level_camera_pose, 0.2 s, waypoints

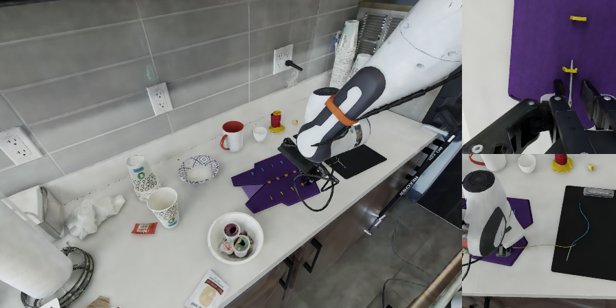R 234 613 549, 1 100 0, -49 0 87, 22. Camera 631, -4 65 76, 100 6 0
R559653387501600500451500587022

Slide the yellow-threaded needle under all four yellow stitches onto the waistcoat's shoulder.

R560654388500600500450500587022
